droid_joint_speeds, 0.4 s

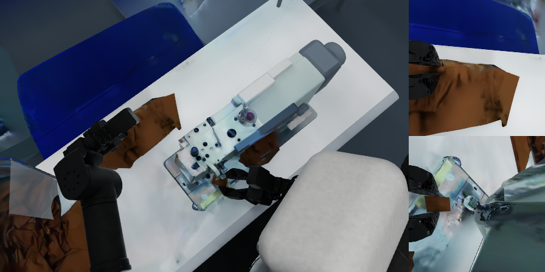R joints 28 -27 31 -128 -7 37 -6, 273 -37 19, 61 42 -67, 56 -83 0, 26. L joints -37 20 -36 -67 -32 14 -59, 590 101 44, 32 -42 -85, -94 -1 -34, 9. Camera 180 108 1071, 22 -17 -96, -62 -78 0

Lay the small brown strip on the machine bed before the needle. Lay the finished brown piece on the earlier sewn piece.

[-0.05, 0.02, 0.03, 0.03, 0.01, 0.03, 0.01, 1.00, -0.04, 0.00, -0.01, 0.09, 0.00, -0.09, 0.04, 1.00]
